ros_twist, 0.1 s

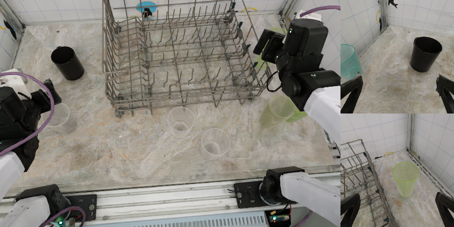R 372 -349 230, 85 -33 -41, -39 -92 -8, 96. L 323 365 149, 89 25 -37, 29 -96 5, 96. Camera -48 -4 686, 44 -4 -90, -8 -100 0

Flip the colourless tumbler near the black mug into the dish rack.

right_twist: {linear: {x: 0.000, y: 0.000, z: 0.000}, angular: {x: 0.00, y: 0.00, z: 0.00}}
right_gripper: {position: 0.096}
left_twist: {linear: {x: -0.072, y: -0.044, z: -0.004}, angular: {x: -0.06, y: 0.60, z: -0.19}}
left_gripper: {position: 0.096}
